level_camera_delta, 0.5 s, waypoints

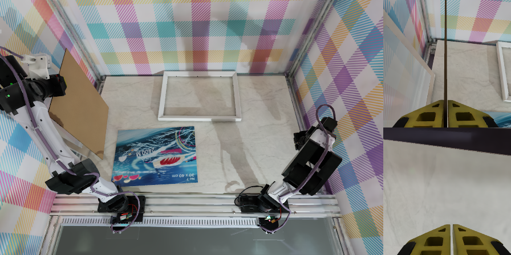R 467 899 426, 5 93 37, 10 36 -93, 0. L -475 539 505, -6 59 80, 99 -3 10, 3. Camera 960, -2 86 50, 100 3 0

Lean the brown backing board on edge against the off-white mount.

R500500500 L474515516501512499497
